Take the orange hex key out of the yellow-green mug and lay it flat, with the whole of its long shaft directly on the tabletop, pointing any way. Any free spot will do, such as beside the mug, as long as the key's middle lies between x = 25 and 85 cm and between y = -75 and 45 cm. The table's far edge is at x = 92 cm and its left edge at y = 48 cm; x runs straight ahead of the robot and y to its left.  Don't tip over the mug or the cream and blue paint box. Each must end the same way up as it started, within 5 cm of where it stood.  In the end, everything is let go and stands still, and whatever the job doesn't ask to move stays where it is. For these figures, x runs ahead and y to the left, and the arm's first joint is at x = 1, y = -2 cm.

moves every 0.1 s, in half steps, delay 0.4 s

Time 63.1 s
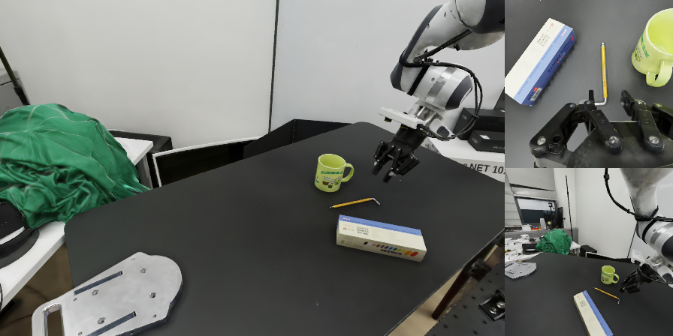C534 R597627427451583474471513595045e594497357

R499506506
R499504504
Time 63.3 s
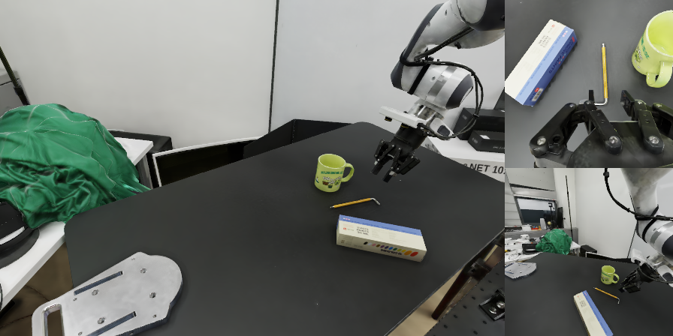C534 R597627426451583474471513595045e594497357

R497504504
R500504502
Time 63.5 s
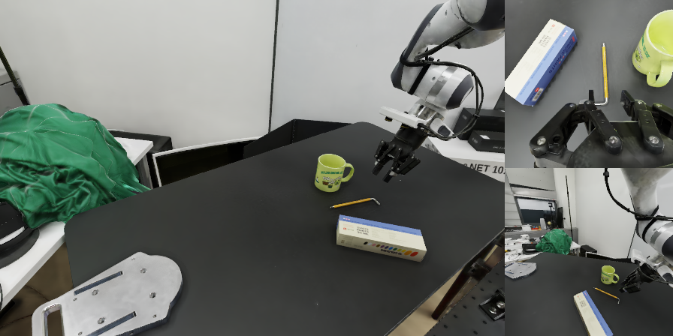C534 R598627426451583474471513595045e594496357

hold
hold
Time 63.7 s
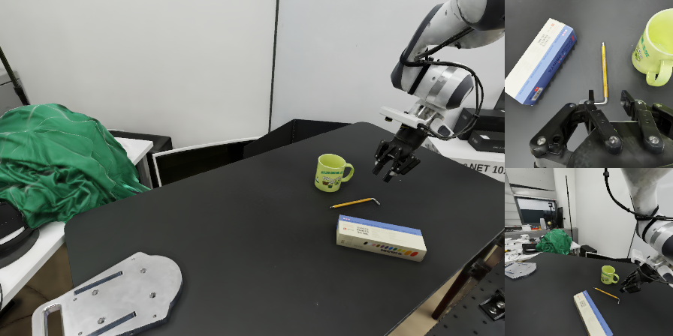C534 R598627427451583474471513595045e594496357

hold
hold
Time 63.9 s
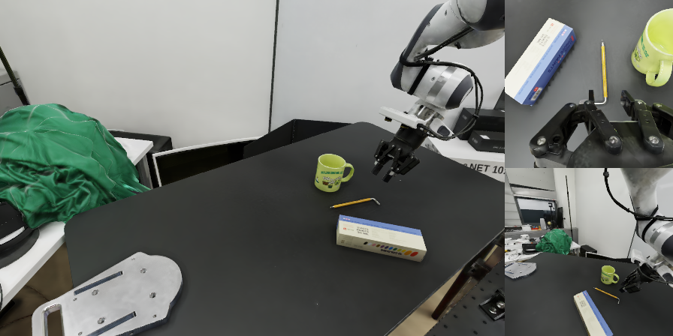C534 R597627427451583474471512595045e594497357

hold
hold
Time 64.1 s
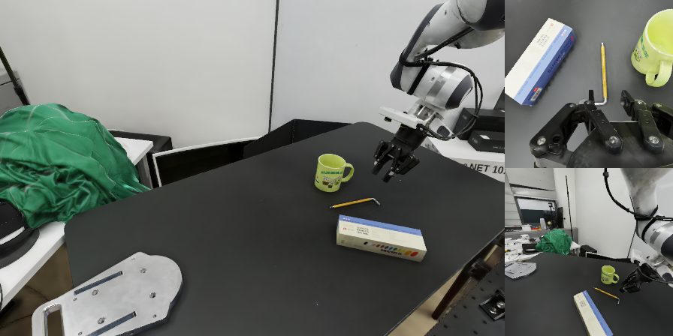C534 R597627427451583474471512595045e594497357

hold
hold
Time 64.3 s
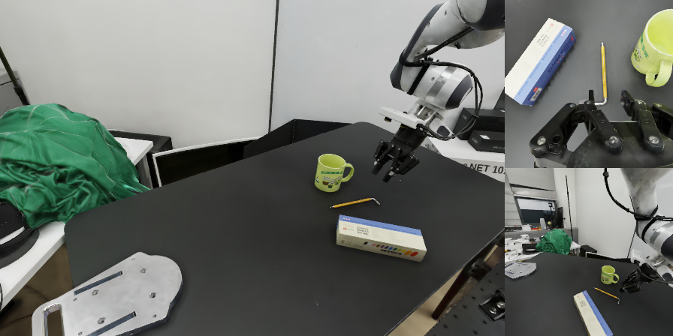C534 R597627427451583474471512595045e594497357

hold
hold
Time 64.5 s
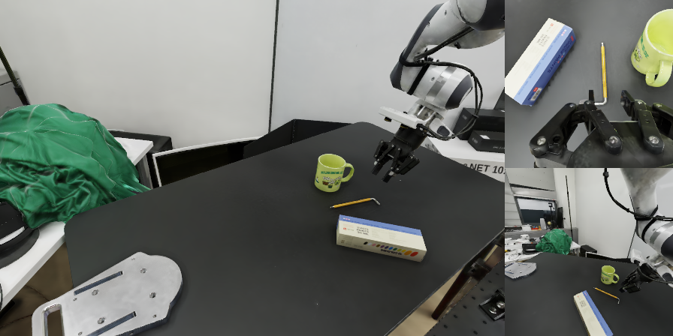C534 R597627427451583474471512595045e594497357

hold
hold
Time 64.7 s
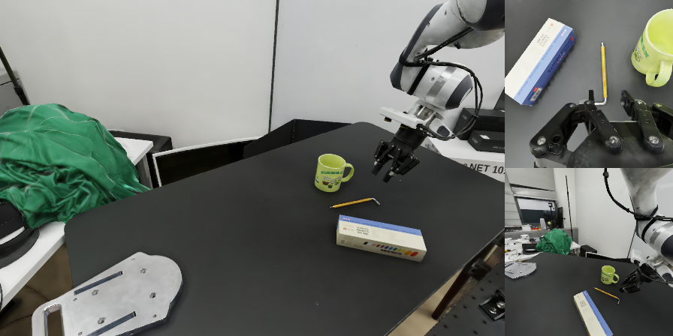C534 R597627427451583474471512595045e594497357

hold
hold
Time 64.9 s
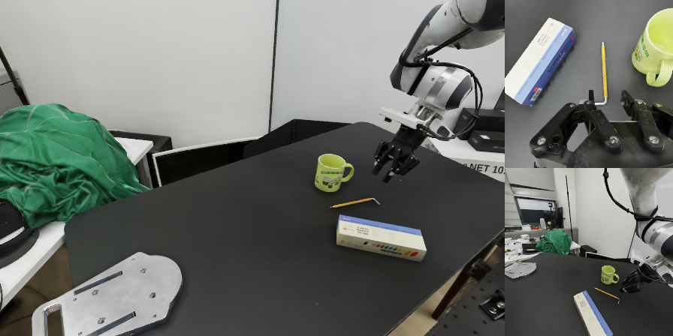C534 R598627427451583474471513595045e594497357

done
